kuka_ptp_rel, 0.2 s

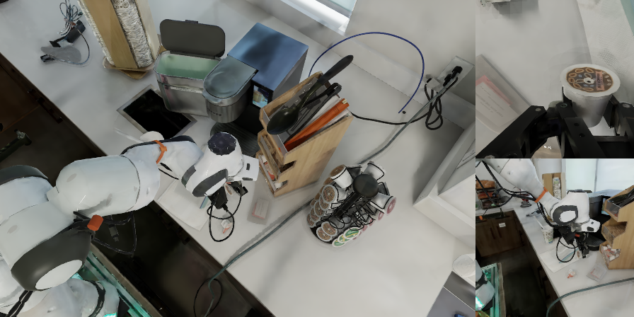R joints -12 12 1 -128 -1 147 3, 565 -103 49, 11 -2 -99, 23 97 1, 34. Camera 263 -377 1056, 35 30 -89, 65 -76 0

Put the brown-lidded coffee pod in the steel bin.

PTP_REL {A1 -0.01, A2 0.13, A3 -0.01, A4 0.02, A5 0.00, A6 0.16, A7 -0.02}
GRIP(0.4)
